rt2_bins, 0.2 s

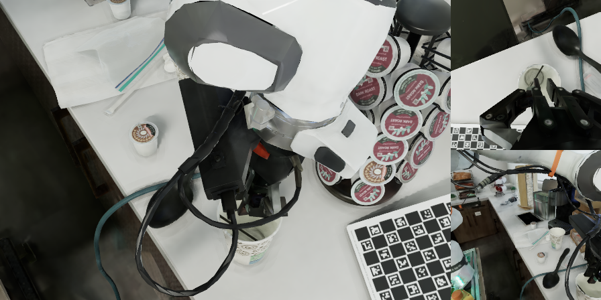R 440 -430 153, -20 9 -98, 41 91 1, 19. Camera 242 -663 719, 33 46 -83, 81 -59 -1

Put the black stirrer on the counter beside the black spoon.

0 127 130 113 128 128 110 202
